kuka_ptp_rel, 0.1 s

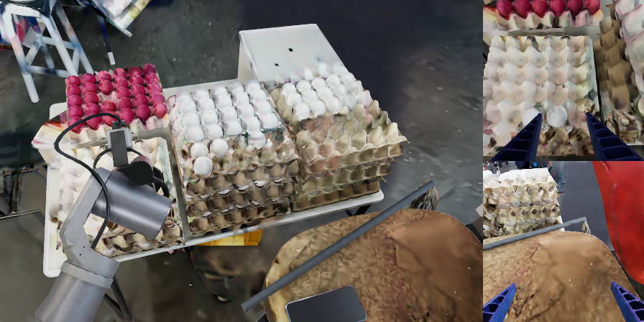R joints 42 -55 -7 -133 -23 2 -65, 334 -318 272, 92 26 -29, 26 -97 -3, 103. L joints -31 56 -5 -89 32 70 53, 546 472 275, 65 27 -71, 38 -92 0, 51. Camera 126 224 953, 60 2 -80, 12 -99 6

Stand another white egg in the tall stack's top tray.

L: PTP_REL {A1 0.41, A2 -0.39, A3 -0.20, A4 0.56, A5 -0.32, A6 -0.93, A7 0.09}
L: GRIP(50.8)
